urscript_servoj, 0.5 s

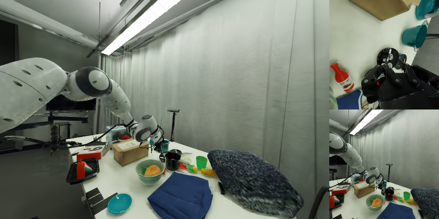R joints 28 42 -13 -100 29 175 65, 769 175 89, 55 9 -83, 79 27 55, 46. Camera 178 -393 449, 73 68 -4, 69 -73 3
servoj([0.4842, 0.7323, -0.2322, -1.7533, 0.5126, 3.0466, 1.1408])
rq_move(123)

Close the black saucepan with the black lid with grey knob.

servoj([0.4777, 0.7346, -0.2242, -1.7486, 0.5174, 3.0484, 1.1379])
rq_move(125)
